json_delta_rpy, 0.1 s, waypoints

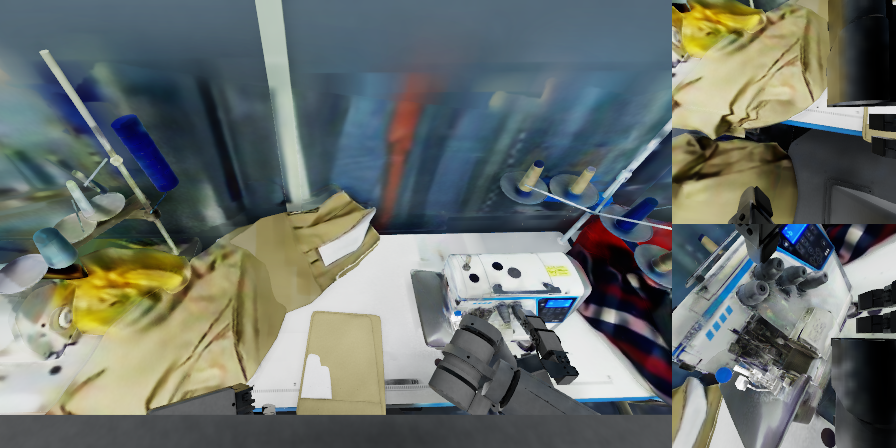R 305 -403 148, 97 -13 -22, 20 -19 96, 116, tips -104 -15 160, -175 -140 145, -154 -164 147, -51 -80 43, -35 -101 41. L 94 233 151, 17 51 -85, 86 -49 -12, 139, tips -106 18 159, -183 167 132, -160 190 133, -47 83 40, -29 104 40. Base. Camera 33 1 852, 65 0 -76, 0 -100 0

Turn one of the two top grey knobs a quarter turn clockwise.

{"right": {"position": {"x": 0.0, "y": 8.0, "z": 0.0}, "rotation": {"roll": 13.6, "pitch": 0.5, "yaw": -0.2}, "grip": 0.70, "thumb": {"thumb_x": 0.8, "thumb_y": 1.5, "thumb_z": 0.3}, "index": {"index_x": 0.9, "index_y": 0.7, "index_z": 0.4}, "middle": {"middle_x": 0.8, "middle_y": 0.8, "middle_z": 0.4}, "ring": {"ring_x": -0.3, "ring_y": -0.2, "ring_z": -0.7}, "little": {"little_x": -0.3, "little_y": -0.2, "little_z": -0.7}}, "left": {"position": {"x": -0.1, "y": 0.0, "z": 0.0}, "rotation": {"roll": -0.1, "pitch": 0.4, "yaw": -0.3}, "grip": 0.82, "thumb": {"thumb_x": 0.0, "thumb_y": -0.2, "thumb_z": 0.0}, "index": {"index_x": 1.0, "index_y": -1.0, "index_z": 0.8}, "middle": {"middle_x": 0.5, "middle_y": -0.6, "middle_z": 0.4}, "ring": {"ring_x": -0.3, "ring_y": 0.2, "ring_z": -0.8}, "little": {"little_x": -0.3, "little_y": 0.2, "little_z": -1.0}}, "base": {"forward": 0.0, "left": -0.1, "turn_left": 0.0}}
